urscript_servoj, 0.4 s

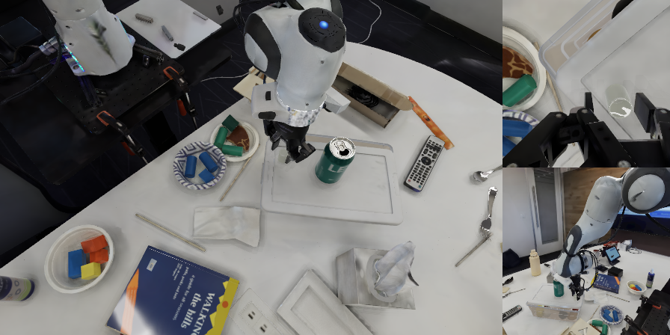R joints 47 41 -30 -121 39 150 81, 525 125 144, -4 -2 -100, 100 -8 -4, 45. Camera 693 -178 728, -30 34 -89, 74 68 1
servoj([0.8179, 0.7227, -0.5210, -2.1190, 0.6779, 2.6126, 1.4198])
rq_move(123)

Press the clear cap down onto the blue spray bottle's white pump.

servoj([0.7806, 0.7212, -0.4777, -2.1321, 0.7321, 2.6698, 1.3556])
rq_move(121)
